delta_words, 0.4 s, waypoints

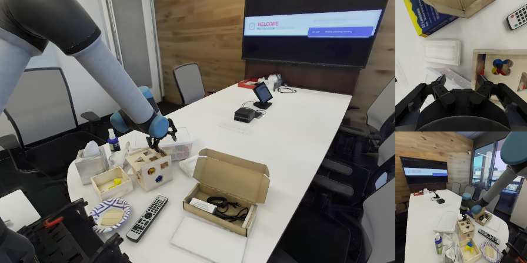R -157 501 831, 24 95 19, -75 31 -59, 85. Camera 650, -1 46 89, 100 2 0

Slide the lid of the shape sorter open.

R left 3 down 8 near 4 tipaway 0
